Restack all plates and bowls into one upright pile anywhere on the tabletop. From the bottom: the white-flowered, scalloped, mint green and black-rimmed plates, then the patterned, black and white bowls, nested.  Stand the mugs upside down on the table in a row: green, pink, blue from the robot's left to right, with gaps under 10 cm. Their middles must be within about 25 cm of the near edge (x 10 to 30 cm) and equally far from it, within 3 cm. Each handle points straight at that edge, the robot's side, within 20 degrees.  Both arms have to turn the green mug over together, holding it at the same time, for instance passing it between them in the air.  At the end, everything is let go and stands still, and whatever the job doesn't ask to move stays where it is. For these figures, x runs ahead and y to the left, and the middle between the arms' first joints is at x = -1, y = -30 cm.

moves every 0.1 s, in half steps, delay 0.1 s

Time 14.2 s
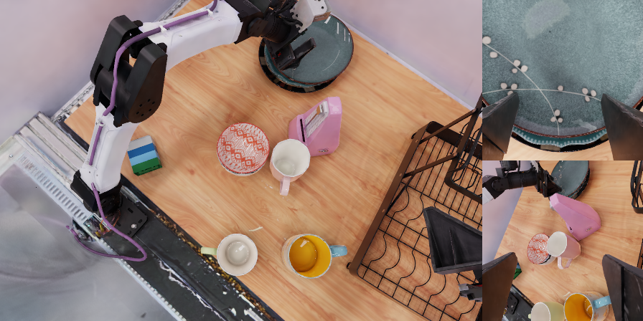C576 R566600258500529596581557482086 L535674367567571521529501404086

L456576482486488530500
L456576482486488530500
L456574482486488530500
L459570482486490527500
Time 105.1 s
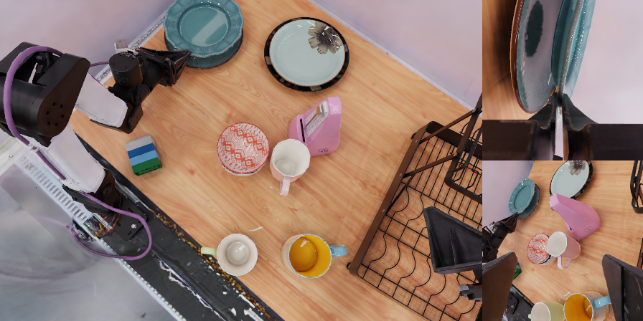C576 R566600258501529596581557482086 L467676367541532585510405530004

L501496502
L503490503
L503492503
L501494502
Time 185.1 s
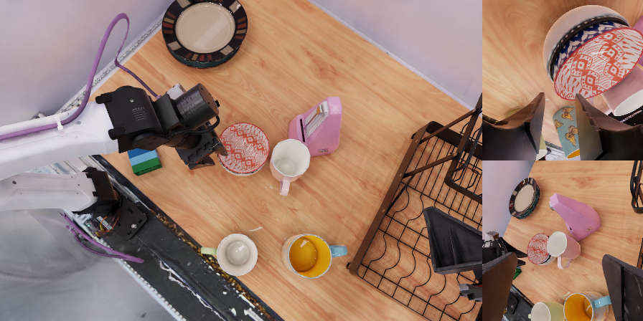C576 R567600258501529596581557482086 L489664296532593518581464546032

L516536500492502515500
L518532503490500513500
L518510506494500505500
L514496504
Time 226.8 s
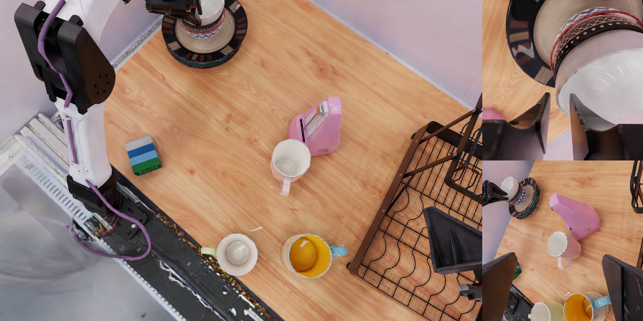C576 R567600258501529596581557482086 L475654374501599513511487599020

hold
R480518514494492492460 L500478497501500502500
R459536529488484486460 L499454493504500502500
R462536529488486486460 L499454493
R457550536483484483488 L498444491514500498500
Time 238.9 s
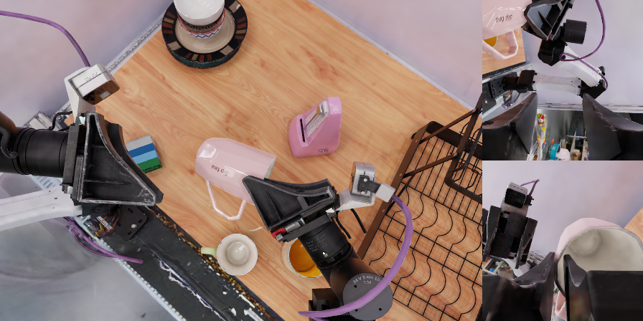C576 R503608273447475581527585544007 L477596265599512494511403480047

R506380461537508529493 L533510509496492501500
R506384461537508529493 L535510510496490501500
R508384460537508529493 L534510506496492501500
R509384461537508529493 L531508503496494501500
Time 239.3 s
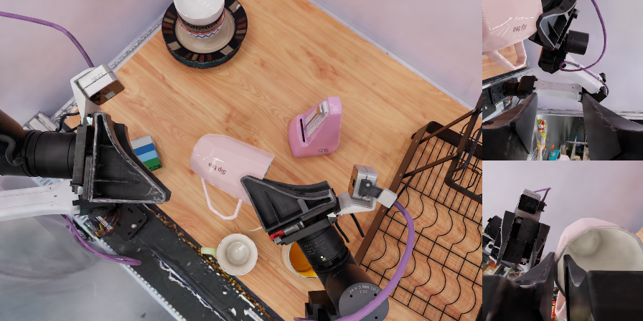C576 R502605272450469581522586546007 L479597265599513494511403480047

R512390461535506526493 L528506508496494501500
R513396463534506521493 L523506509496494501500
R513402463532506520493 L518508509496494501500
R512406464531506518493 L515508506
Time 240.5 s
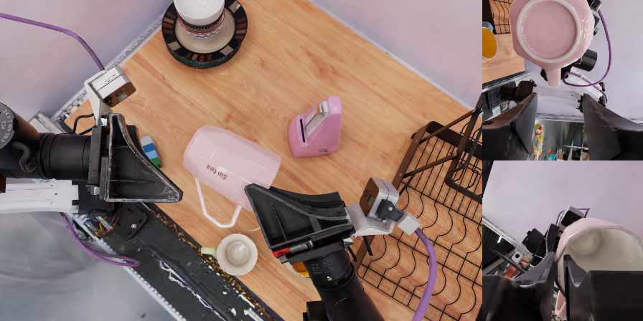C576 R504591267457452576514580559007 L482598266599513497512402483047

R499498506
R499502506
R499506506
R499510506
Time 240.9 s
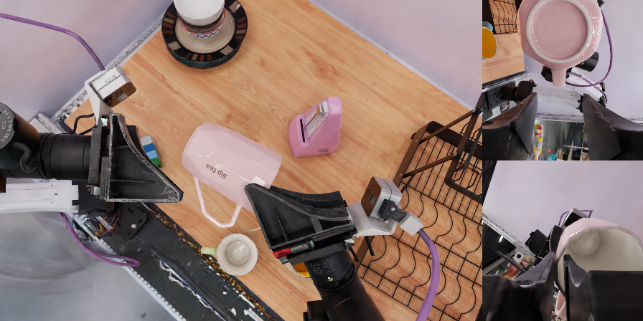C576 R504589267457451575514579560007 L482598266599513497512402483047

R499510506
R499510506
R499510506
R499510506
R498508504
R498506501
R497504500
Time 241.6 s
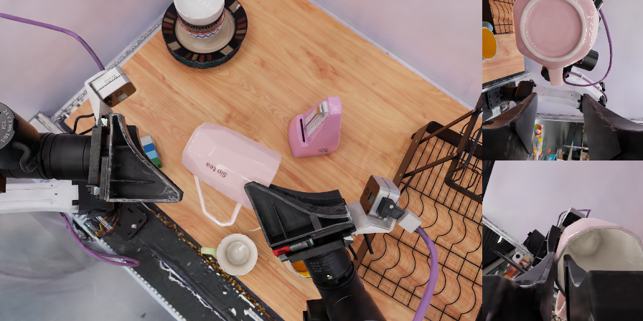C576 R504590267457452576514580559007 L482598266599513497512402483047

hold
hold
hold
L516510494503502500500
L528516490504504502500
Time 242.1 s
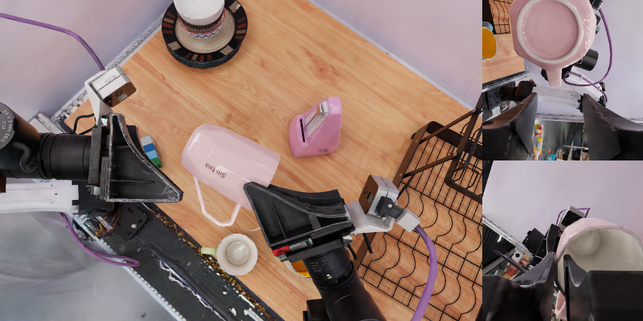C576 R504591267456452576514580558007 L482598265599513497512402483047

L538520486504506502500
L533516493
L529508497
L523500496503498495500
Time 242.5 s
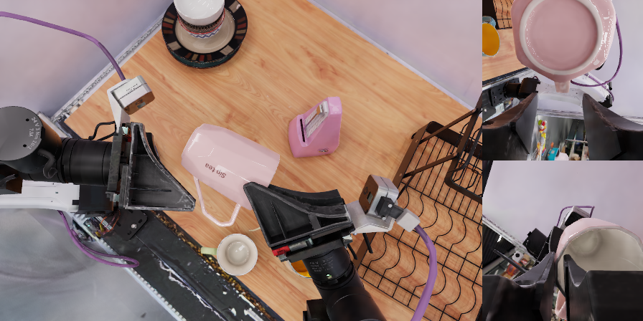C576 R504591267456452576514580558007 L487601263598517494515403482047

L520498493503498495500
L523500494
L523502496
L523502499
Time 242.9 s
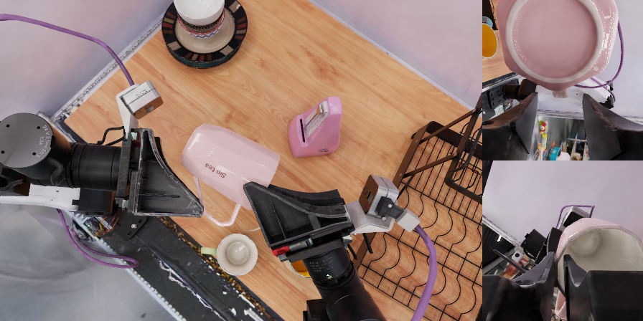C576 R504591267456452576515580559007 L490601261599516493514403480047

L520502499
L516502500
L510500499
L505498503
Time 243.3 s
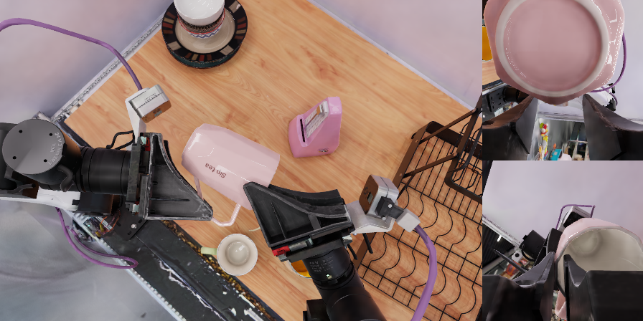C576 R504591267456452576515580559007 L492602261599516494514403480047

L503498503
hold
hold
hold
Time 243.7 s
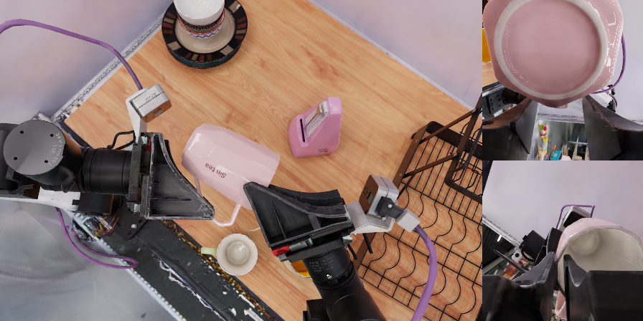C576 R504591267456452576515580559007 L493602261599515495514403480047

L501498502499500498460
L500498500499500498460
L500498500499500498464
L498502501502500499487
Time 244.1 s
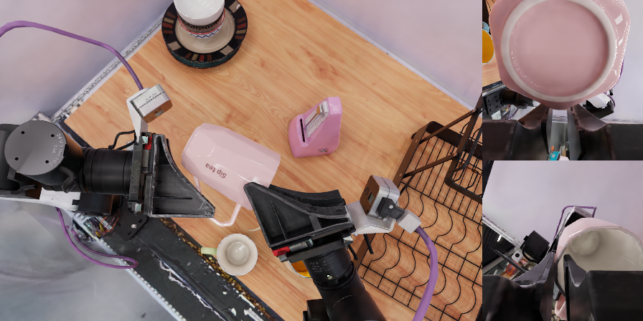C576 R504590267456451576515579559007 L493601261599514495513403481014

L498502501501500502487
L498502501501500502487
hold
hold
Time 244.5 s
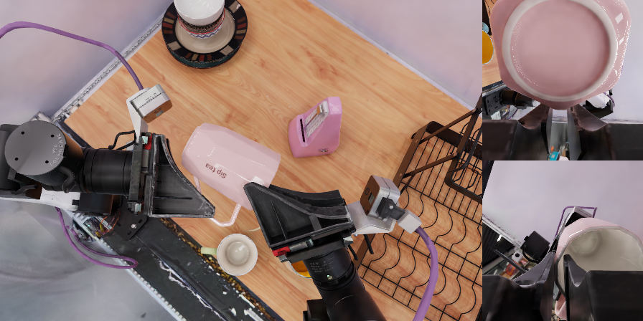C576 R504590267456451576515579559007 L493601261599514495513403481014

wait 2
R501502502498500501529
R501502502498500501529
R501502502498500501526
R500506503 L500486497
R500506503 L500486497501502494490
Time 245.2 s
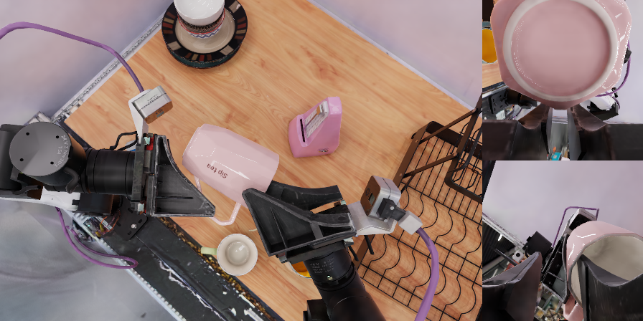C576 R504590267456451575515579560035 L493604261598517496516403480014

R500506503 L500486497501502494490
R501506504 L502486499
R526512491 L500486497
R553518476 L500486497
R554520471 L500486497
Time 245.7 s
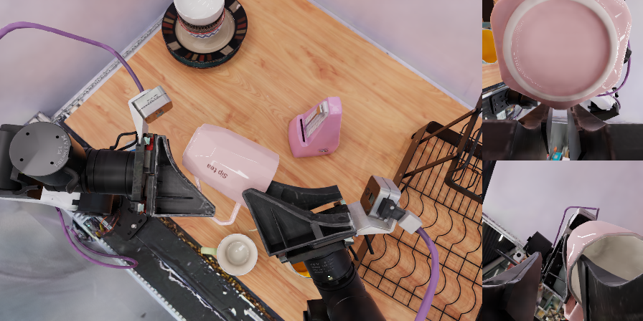C576 R506590267457451576514579559035 L493604261598517496516403480014

R561522457 L482486507506502508490
R546522449500492497500 L466486518514502520490
R524530460497490497500 L458506537520502530490
R508530472495490497500 L457530549523502533490
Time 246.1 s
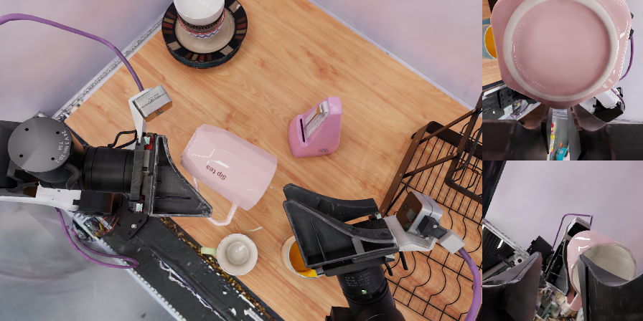C576 R518590262462449577516578560035 L490603263597524496523406475014

R489526483493488495500 L465552539518504531490
R484526487493488495500 L466576531517508536490
R487526490493490495500 L468576527517512536490
R488526492493492495500 L471564527517512530490
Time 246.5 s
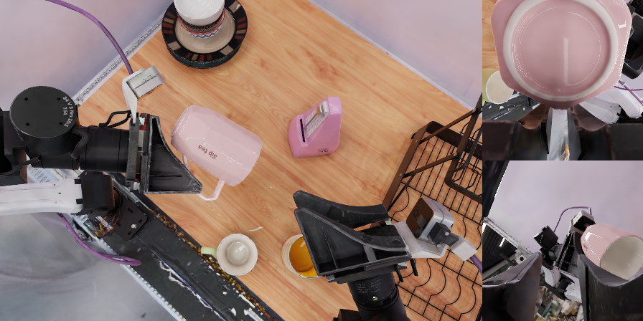C576 R518590261459448575515578561035 L486612271591541500539414468014

R489524493493494495500 L470566536520510530490
R495518497495496497500 L470568533520512530490
R496510498 L472564532519512529490
R500506503 L470570536519510529490
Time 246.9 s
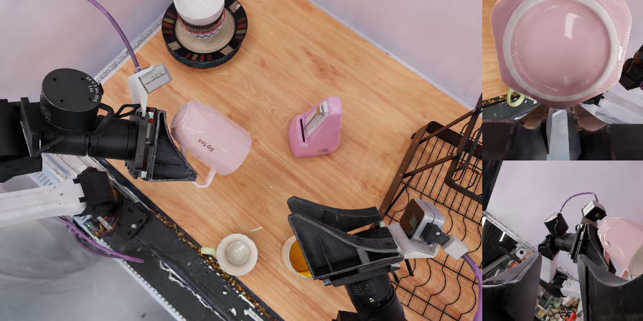C576 R517593260456451575514579560035 L483621278585553503550423461014

R500504503 L470576536518510531490
R503502503 L471576534516510531490
R503502503 L468586537515508534490
R503502503 L466592541515508537490
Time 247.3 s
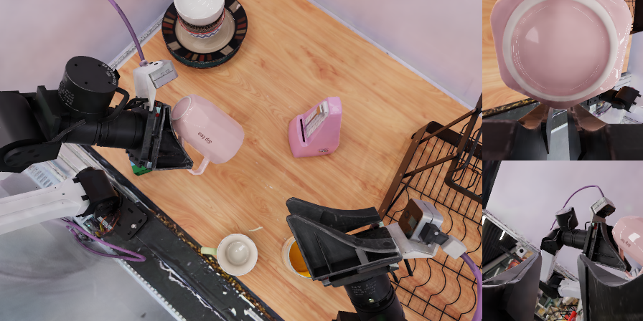C576 R517593260456451575514579560035 L480631285576565508560436452014

L467588538517506536490
L465590542518504537490
L462588545519504539490
L463584546518500537490
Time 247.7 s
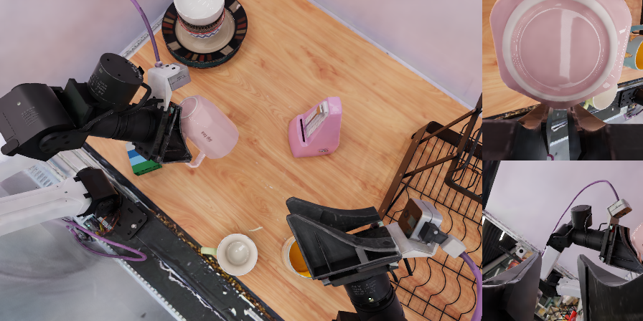C576 R517593260456452576514579559035 L477643291565576510567450445014

L463586552519500539490
L461588553521500537490
L465580555521498532490
L467578554523498533490
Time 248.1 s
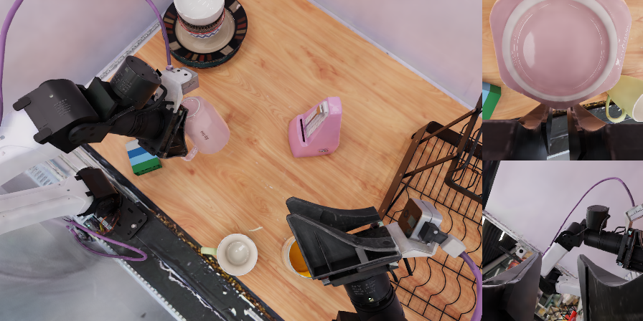C576 R517593260456452576514579559035 L473653297552584514573465441014

L471570550521498532490
L475564545522498529490
L477556538518498524490
L478550526516496523490
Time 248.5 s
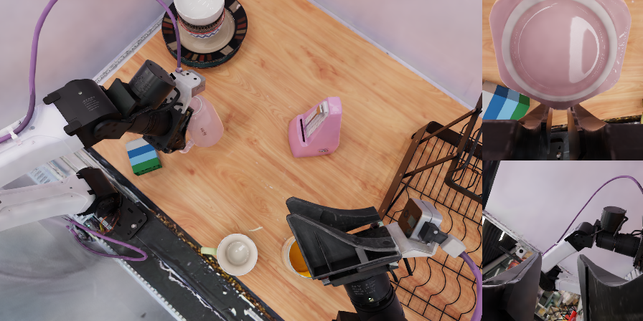C576 R517593260456452576514579559035 L469664304539589522576482437014

L483544517514496520490
L485540510513496518490
L485536504510496518490
L483532504508494516490
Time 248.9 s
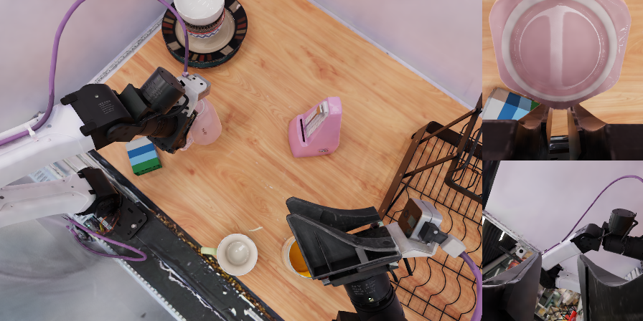C576 R517593260456452576514579559035 L469668305534590526576490435014

L483532504508494516490
L481534503507492515490
L480532501507492515490
L480524501505492512490
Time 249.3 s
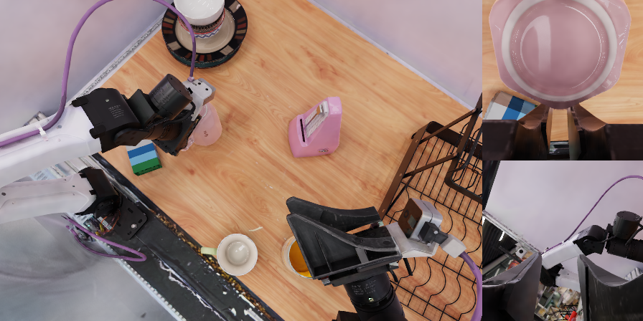C576 R517593260456452576514579559035 L469671306531591529575496434014

L482518500503492510490
L483514501502490509490
L482514500501490507490
L482514497501492507490
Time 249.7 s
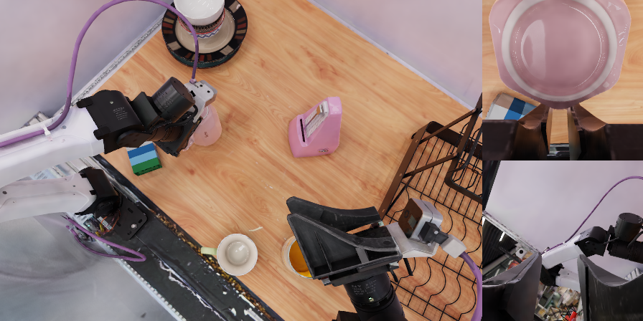C576 R517593260456451576514579559035 L469672306529591530575497434014

L482512497501492507490
L487508497499494506490
L492502499
L493500498
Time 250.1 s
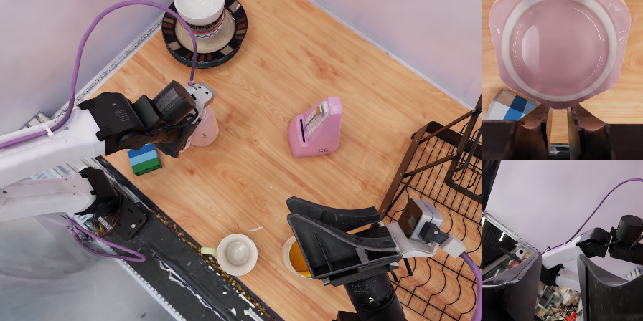C576 R517593260456451576514579559035 L468673306526591531577499436014

L495500497
L495500497
L495500497
hold
